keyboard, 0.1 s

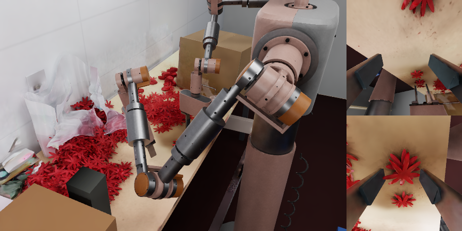R 90 737 1077, -1 100 0, 76 0 -65, 57. L -91 677 868, 23 97 12, -49 1 87, 78. Camera 775, 0 53 85, 100 0 0

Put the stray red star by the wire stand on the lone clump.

R> d1 f4 s1 x3
